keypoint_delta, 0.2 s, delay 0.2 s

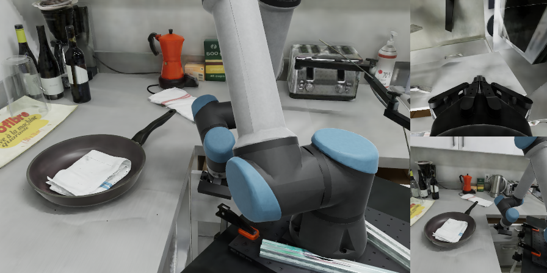R 52 689 910, 6 86 51, -96 -8 25, 1. Camera 613, 0 49 87, 100 0 0

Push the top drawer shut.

R504519525499483524507483522
